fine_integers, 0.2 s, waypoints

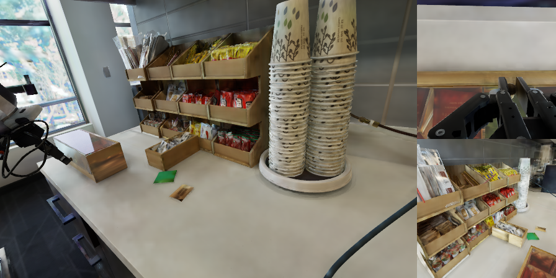R 327 326 50, 45 3 -89, -5 100 1, 17. Camera 208 -504 329, 66 65 -38, 66 -75 -12
32652,32606,4973,-644,26716,315,1705

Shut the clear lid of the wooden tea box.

31688,31012,4782,-515,26750,143,40
